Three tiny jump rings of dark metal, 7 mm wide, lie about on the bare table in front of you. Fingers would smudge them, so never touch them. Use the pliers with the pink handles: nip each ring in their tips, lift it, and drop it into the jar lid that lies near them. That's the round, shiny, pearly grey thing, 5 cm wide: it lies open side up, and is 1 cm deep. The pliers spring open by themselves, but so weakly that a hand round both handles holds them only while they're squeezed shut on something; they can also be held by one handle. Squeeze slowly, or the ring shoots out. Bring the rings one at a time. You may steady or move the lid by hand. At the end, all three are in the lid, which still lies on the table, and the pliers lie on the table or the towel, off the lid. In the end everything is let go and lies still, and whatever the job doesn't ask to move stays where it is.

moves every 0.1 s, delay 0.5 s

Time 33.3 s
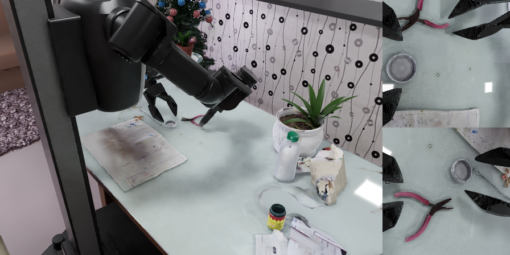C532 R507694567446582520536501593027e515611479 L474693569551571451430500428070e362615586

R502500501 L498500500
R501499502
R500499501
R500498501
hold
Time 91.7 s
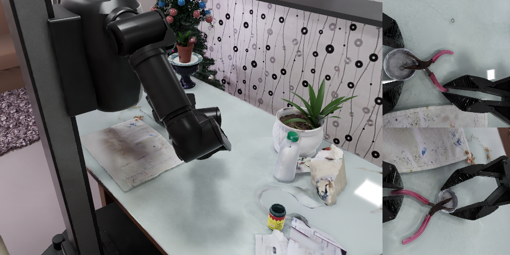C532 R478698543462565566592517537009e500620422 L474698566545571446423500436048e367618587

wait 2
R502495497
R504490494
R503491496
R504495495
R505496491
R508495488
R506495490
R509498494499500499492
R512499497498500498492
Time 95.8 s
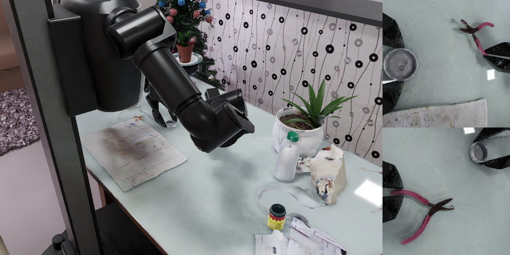C532 R512695533477580556594502535009e511610420 L474698566545571446423500436048e367618587

R500500503
R499500503
R499500503
R499501503
R499501504500499499492
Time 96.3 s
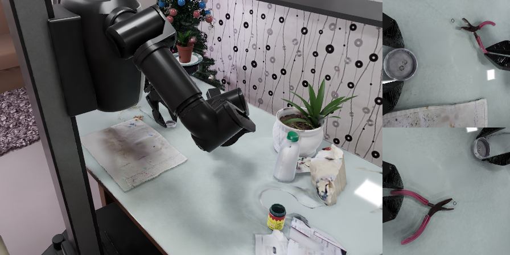C532 R514696533479581555594501534009e512610421 L474698566545571446423500436048e367618587

R498501504
R498500504
R499501503
R499502502
R499501502
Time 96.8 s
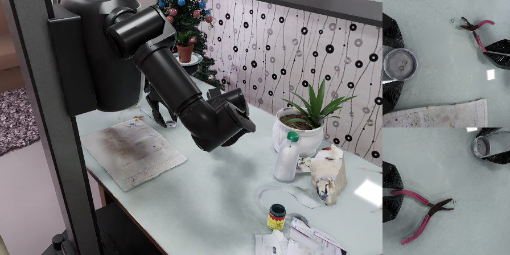C532 R514696533479581555594501535009e512611421 L474698566545571446423500436048e367618587

R499500503
R499499502
R499499502
R499499501
R499499501
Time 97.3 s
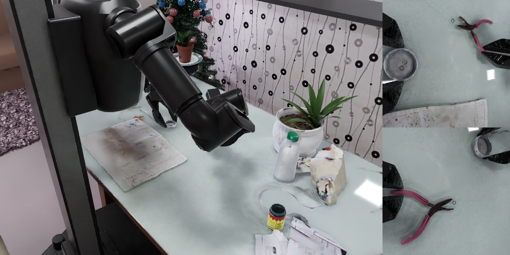C532 R514697534479581554594501535009e512611422 L474698566545571446423500436048e367618587

hold
R498500502
R498500503
R498501504
R499501503
R499501502501499500493
R500501501
R500502500
R500502500
R499502501
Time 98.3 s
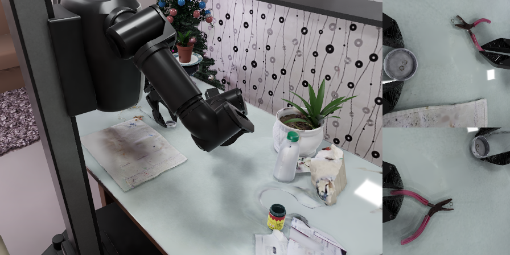C532 R512697536479581555593501536009e512612423 L474698566545571446423500436048e367618587

R499502502
R499502502
R499501502
R500502501
R500503501
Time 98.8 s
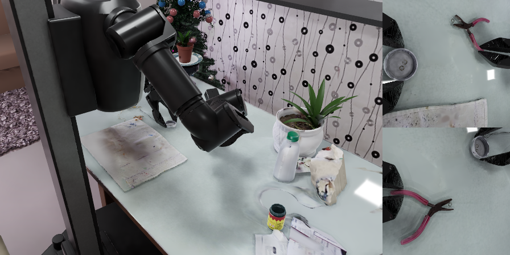C532 R512698536478580555593500536009e512612424 L474698566545571446423500436048e367618587

R500503500
hold
hold
hold
hold
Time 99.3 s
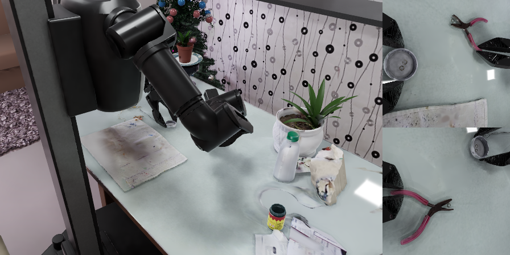C532 R512698537478580555593500536009e511613424 L474698566545571446423500436048e367618587

R501501500500500500514
R500501500500500500511
R500501499500500500508
hold
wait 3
R501495500499499500516
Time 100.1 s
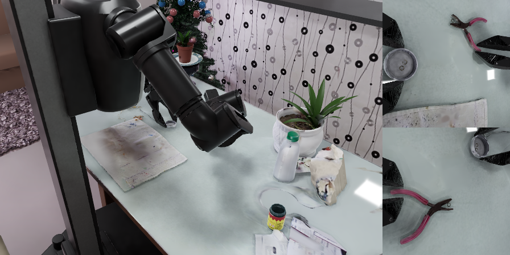C532 R512699538478580556593500536017e511613425 L474698566545571446423500436048e367618587

R503489501499498500516
R506486506500497500530
R508486509500496499523
R510493510500496499535
R510497511500496499526
R507499508500497499517
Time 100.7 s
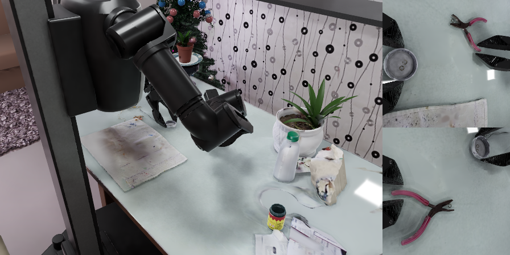C532 R512698537478581555593501537025e512613425 L474698566545571446423500436048e367618587

R506499509501497499525
R505501509500496500520
R506502508500496500515
R506500508500497499506
R504502506
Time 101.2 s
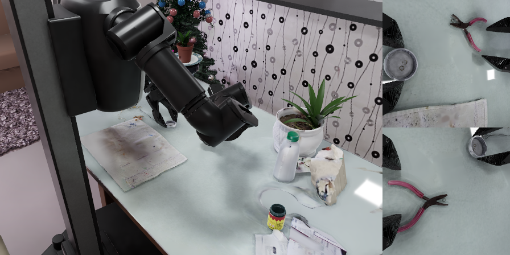C532 R515695540475582552590501543069e515612429 L474698566545571446423500436048e367618587

R502502506
R502503505500499500500
R502503505
R502501505501498500500
R501501503
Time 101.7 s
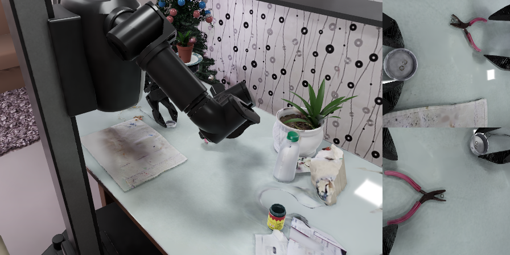C532 R517696543472582550588500548091e516612433 L474698566545571446423500436048e367618587

R502501502
R500501502
R500501502
R500502502
R500502502
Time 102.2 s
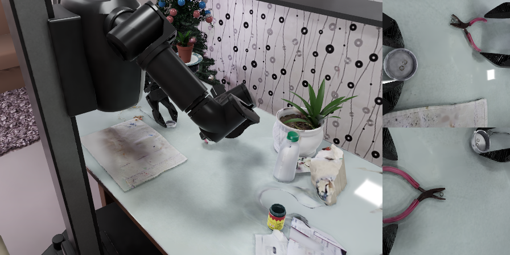C532 R518699544471582550587501549091e516613436 L474698566545571446423500436048e367618587

R499501502
R499501502
R500501502
R500501502
R500501502
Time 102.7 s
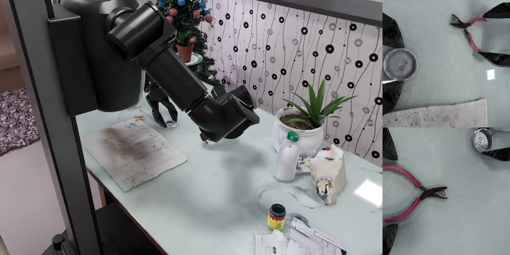C532 R518700545471582550587500550091e516613436 L474698566545571446423500436048e367618587

R499502502
R500502501
R500501501
R500501502
R499502502
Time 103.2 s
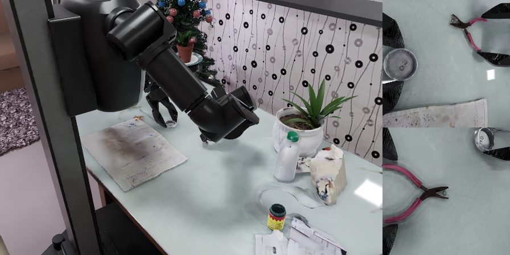C532 R518701545471582550587501550091e516614437 L474698566545571446423500436048e367618587

R499501502
hold
hold
hold
hold
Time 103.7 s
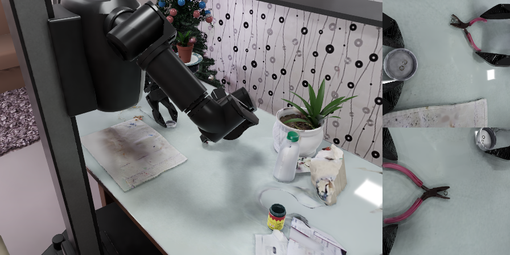C532 R518702545471582550587500550091e516614437 L474698566545571446423500436048e367618587

hold
R500499499500500500495
R501498499500500500495
R502497498500501500495
R502496497500501500492
R502496497500500500492
R502496499500500500492
R503497499500500500492
R503497499500500500492
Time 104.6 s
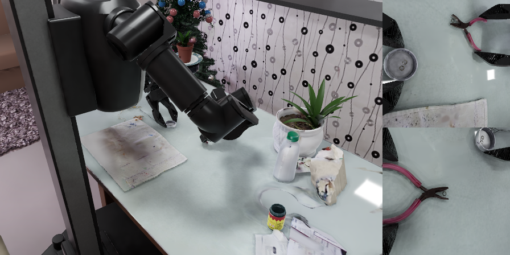C532 R518702545471582550587500550088e516614437 L474698566545571446423500436048e367618587

R503497499500500500492
R502498499500500500492
R502499499500501500492
R502499499500501499492
R502500499500500499492
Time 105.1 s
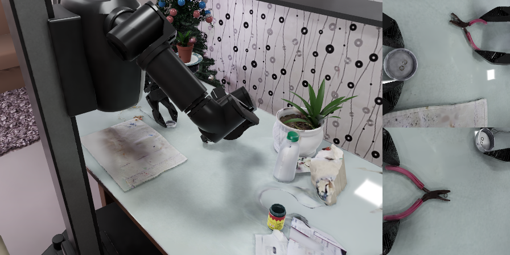C532 R518701544471582550587500550078e516614436 L474698566545571446423500436048e367618587

R502500499500500500493
R502500499499500500495
R502500499499500500506
hold
hold
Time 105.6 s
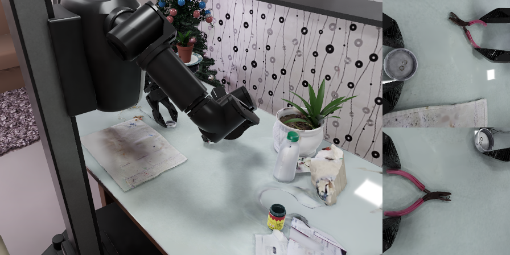C532 R518700544471582550587500550070e516613436 L474698566545571446423500436048e367618587

hold
hold
hold
hold
hold
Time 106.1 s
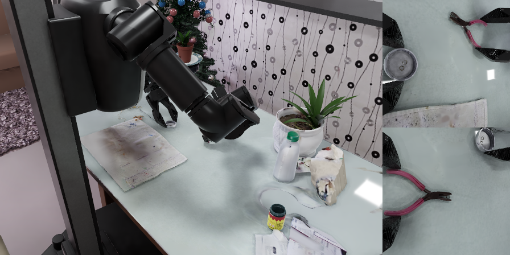C532 R519700544471582550587500550070e516613435 L474698566545571446423500436048e367618587

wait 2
R499499501
R499498501
R498494500
R497489500
R492490501503499501500
R488493502504499501500
R486498500503500501500
R490498501
R491497501502499501500
R489496501503499501500
R486497501503499502500
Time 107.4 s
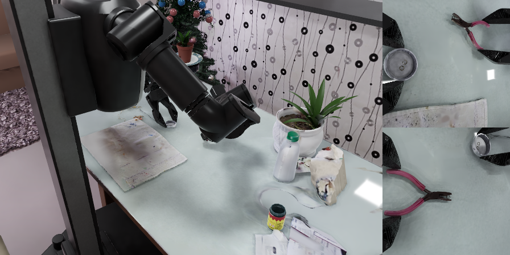C532 R517698543470581550586500551070e516613434 L474698566545571446423500436048e367618587

R485498500503499502500
R485497500504499501500
R489498500
R490498500502499501500
R488497501503499501500
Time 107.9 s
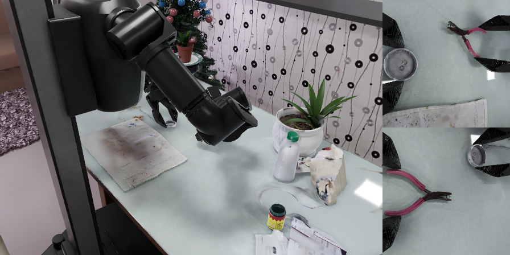C532 R511698543468579552586500552070e515613432 L474698566545571446423500436048e367618587

R484498500503499502500
R483499499503499502500
R484498500503499502500
R484498499503498502500
R487498500
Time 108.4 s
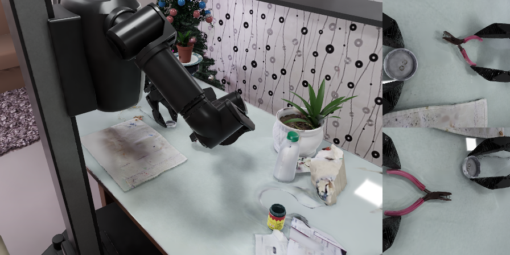C532 R505698542466576555585499553070e513614429 L474698566545571446423500436048e367618587

R487499500502499501500
R485498501
R483499501503499502500
R483498501503499502500
R486500500502499501500
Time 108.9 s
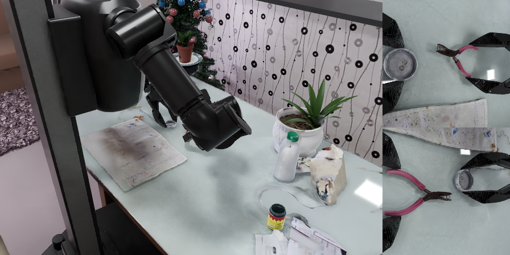C532 R497698542462573557583500555070e511614427 L474698566545571446423500436048e367618587

R486498501503499501500
R491498502
R493499504
R495498508
R494498510
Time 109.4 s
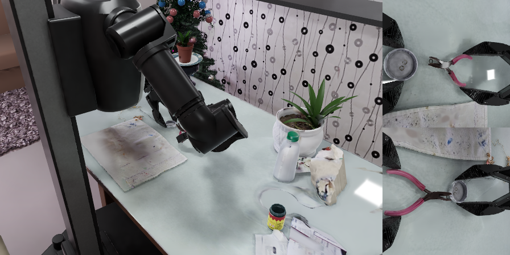C532 R490698542460570559582499557070e509615425 L474698566545571446423500436048e367618587

R496497510
R497497509
R498497508
R498498507
R498498507
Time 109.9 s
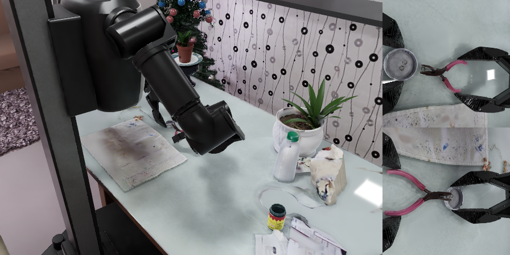C532 R486698543459569560582499557070e508616426 L474698566545571446423500436048e367618587

R498498507
R499498507
R499498506
R499498505
R499498505
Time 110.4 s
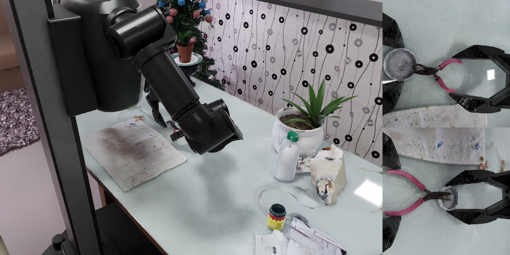C532 R484698546459569560582499557070e508618428 L474698566545571446423500436048e367618587

R499498505
R499498505
R500497504
R500498504
R500499504
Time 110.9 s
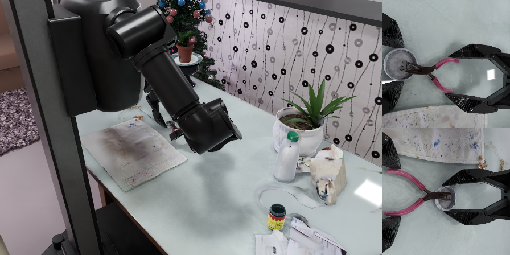C532 R483698548459569560582499557070e507619430 L474698566545571446423500436048e367618587

R500499504
R500499504
R500499504
R500499504
R500499504
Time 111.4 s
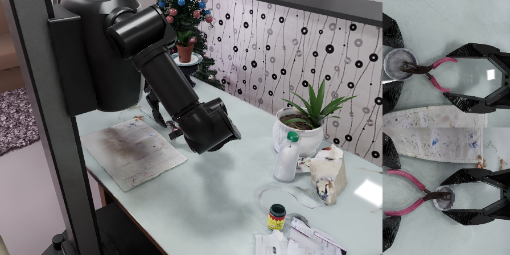C532 R483699549459569560582499557070e507619431 L474698566545571446423500436048e367618587

R500500503
R500501502
hold
hold
hold
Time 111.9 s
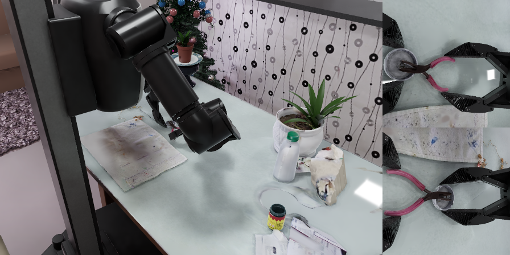C532 R482699550459569560582499557070e507620431 L474698566545571446423500436048e367618587

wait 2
R500502501500500500514
R500503501
R500502501
R499501502500500500496
R499500502
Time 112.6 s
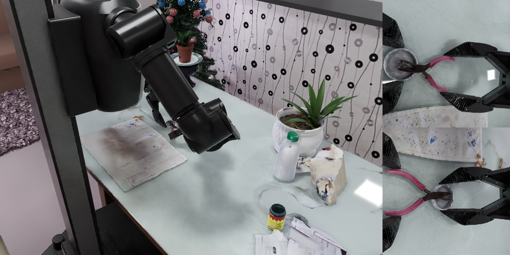C532 R482699550459568560582499557070e507620432 L474698566545571446423500436048e367618587

R499500502
hold
R500502500500500500504
R501502499
R501502499
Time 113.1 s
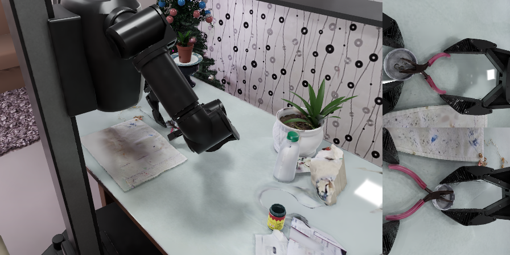C532 R482700551459568560582499557081e506621432 L474698566545571446423500436048e367618587

hold
hold
hold
R501499498500500500495
R501498498500500500495
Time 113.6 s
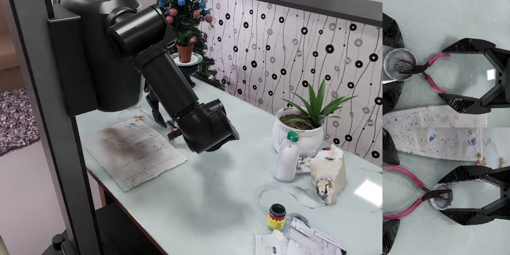C532 R482700551459568560582499557080e506621433 L474698566545571446423500436048e367618587

R501497498500500500495
R501497499500500500492
R501497500500500500492
R501497500500500500492
R502497501500500500492
R502496501500500500492
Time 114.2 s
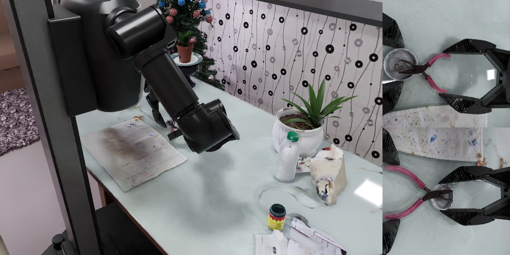C532 R482700551459568560582499558078e506621433 L474698566545571446423500436048e367618587

R502497501501501500492
R502497502501501500492
R502498502501501500492
R502498502500500499492
R502498502500500499492
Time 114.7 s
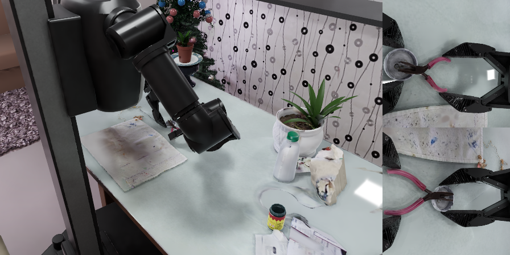C532 R482700550458569559581499558069e507620432 L474698566545571446423500436048e367618587

R502499502501500500492
R501499501501500500492
R501499501500501500492
R501500500500501500492
R501500500500500500492
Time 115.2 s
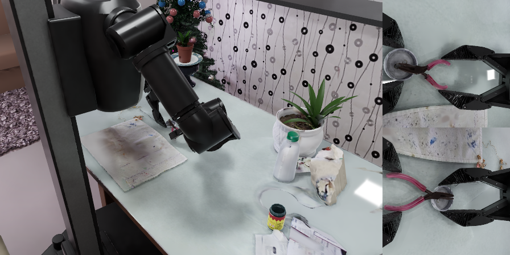C532 R482699550458569560582499558058e507620432 L474698566545571446423500436048e367618587

R501500500500500500495
R501500500500500500495
R501500500500500500506
hold
hold
